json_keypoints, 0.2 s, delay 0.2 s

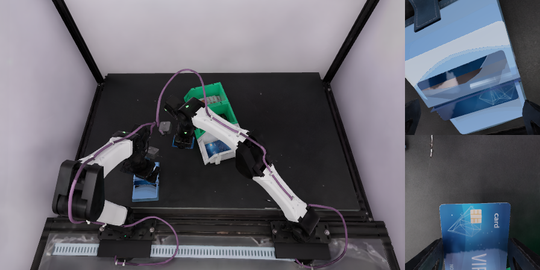R 340 124 72, 6 23 -97, 100 -9 5, 53. L 193 267 48, -8 0 -100, -35 -94 3, 86. Camera -170 11 970, 51 3 -86, 2 -100 -2
{"right": {"points": [332.0, 97.3, 188.6, 303.5, 127.5, 70.3, 375.9, 121.2, 73.6]}, "left": {"points": [202.1, 266.9, 167.6, 174.3, 217.0, 49.5, 211.6, 316.5, 46.5]}}

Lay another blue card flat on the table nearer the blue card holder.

{"right": {"points": [331.9, 102.0, 141.0, 295.9, 129.7, 24.2, 367.4, 126.3, 23.4]}, "left": {"points": [208.4, 268.7, 173.9, 161.7, 239.4, 54.7, 250.7, 298.4, 53.1]}}
